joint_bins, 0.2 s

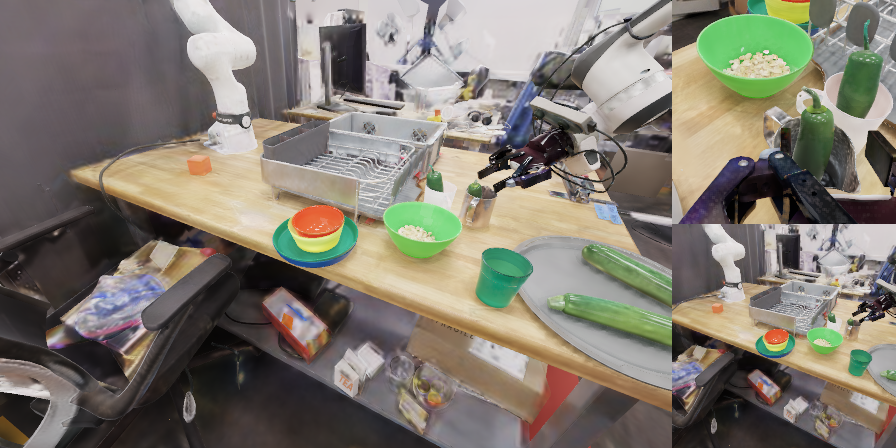R joints -36 56 10 -84 55 111 38, 660 -116 112, 26 84 -48, 96 -26 6, 58. Camera 263 485 390, 75 -38 -54, -45 -89 1

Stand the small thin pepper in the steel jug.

126 111 127 115 129 123 130 170
